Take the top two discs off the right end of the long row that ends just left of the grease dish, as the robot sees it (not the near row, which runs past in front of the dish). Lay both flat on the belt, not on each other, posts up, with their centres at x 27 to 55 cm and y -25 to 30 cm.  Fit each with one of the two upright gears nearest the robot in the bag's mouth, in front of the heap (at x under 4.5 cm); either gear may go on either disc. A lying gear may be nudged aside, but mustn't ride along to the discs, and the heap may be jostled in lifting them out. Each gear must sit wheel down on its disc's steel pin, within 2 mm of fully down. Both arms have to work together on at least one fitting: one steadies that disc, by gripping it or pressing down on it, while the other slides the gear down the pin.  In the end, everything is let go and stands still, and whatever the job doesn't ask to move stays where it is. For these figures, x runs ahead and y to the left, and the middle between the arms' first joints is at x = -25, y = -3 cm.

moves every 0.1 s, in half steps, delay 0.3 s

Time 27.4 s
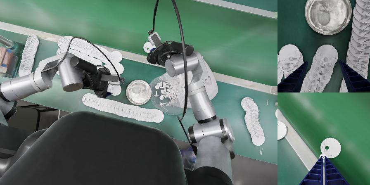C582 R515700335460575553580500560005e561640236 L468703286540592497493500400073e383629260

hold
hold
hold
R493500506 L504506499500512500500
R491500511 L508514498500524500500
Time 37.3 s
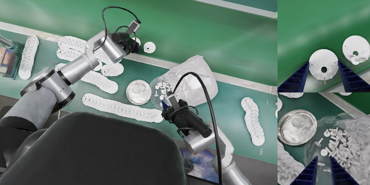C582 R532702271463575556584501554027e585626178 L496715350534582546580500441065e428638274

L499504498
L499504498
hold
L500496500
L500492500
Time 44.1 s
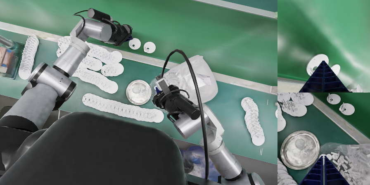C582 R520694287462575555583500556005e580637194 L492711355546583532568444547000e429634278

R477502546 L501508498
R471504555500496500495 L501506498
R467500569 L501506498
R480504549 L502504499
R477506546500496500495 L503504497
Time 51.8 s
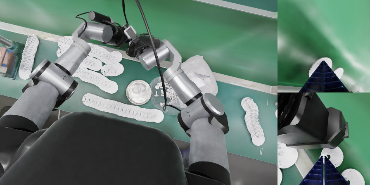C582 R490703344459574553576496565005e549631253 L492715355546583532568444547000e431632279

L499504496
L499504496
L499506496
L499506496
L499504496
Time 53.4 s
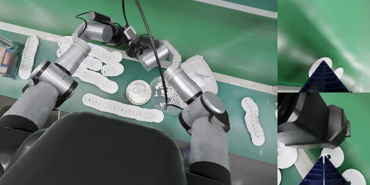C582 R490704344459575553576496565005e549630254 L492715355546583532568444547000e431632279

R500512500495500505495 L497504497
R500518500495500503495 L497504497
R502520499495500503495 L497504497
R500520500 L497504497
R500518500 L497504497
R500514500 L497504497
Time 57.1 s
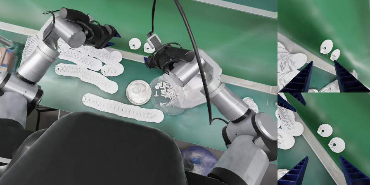C582 R513685325457575550576500565069e581621239 L474691343546583532568444547050e400634270

hold
hold
hold
hold
hold
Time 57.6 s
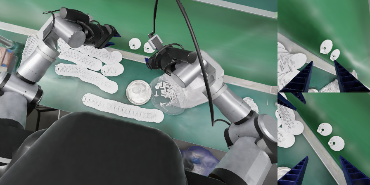C582 R514685324457575550576500565069e582621238 L474691343546583532568444547050e400634270

hold
hold
hold
hold
hold
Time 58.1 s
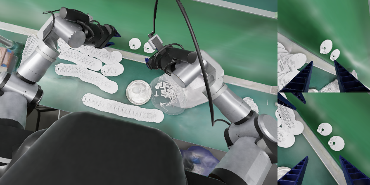C582 R514685324457575550576500565069e582621238 L474691343546583532568444547050e400634270

hold
hold
hold
hold
hold
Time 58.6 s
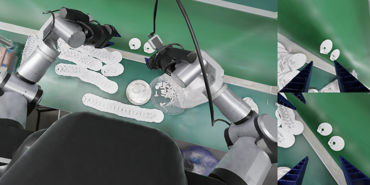C582 R514685324457575550576500565069e582621238 L474691343546583532568444547050e400634270

done
